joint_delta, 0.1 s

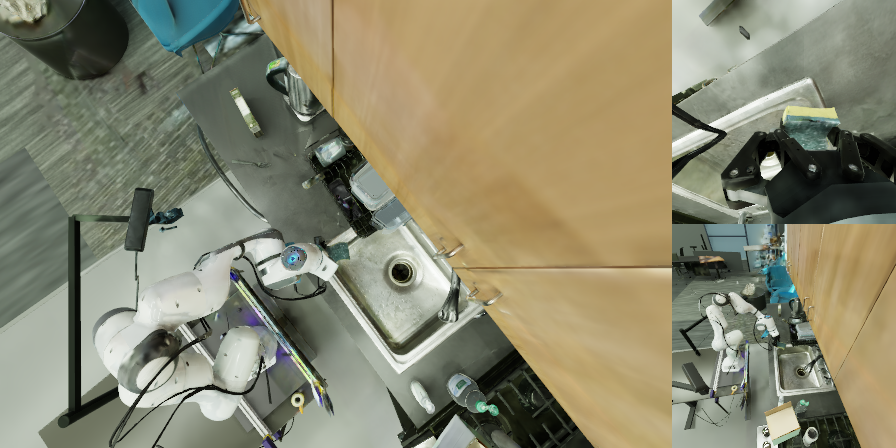R joints 118 31 -95 -156 49 154 15, 426 63 173, 21 -13 -97, 58 81 2, 61. Camera 414 11 1367, 10 10 -99, 73 -69 1

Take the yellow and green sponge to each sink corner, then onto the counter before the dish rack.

R541474561504520604455460
